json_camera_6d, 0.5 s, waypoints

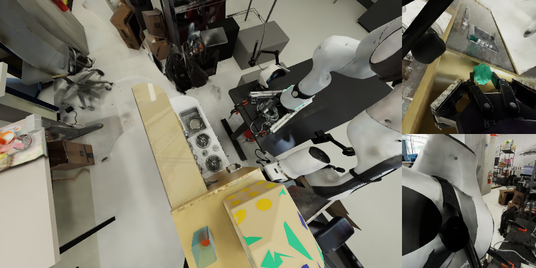R 291 283 633, -38 62 69, 78 62 -12, 41. Camera 986, -1 -27 -96
{"arm": {"position": [0.291, 0.283, 0.633], "rotation": [0.501, -0.489, 0.714, 0.778, 0.616, -0.124], "gripper": 0.041}}

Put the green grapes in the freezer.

{"arm": {"position": [0.261, 0.336, 0.625], "rotation": [0.385, -0.419, 0.823, 0.845, 0.519, -0.131], "gripper": 0.002}}
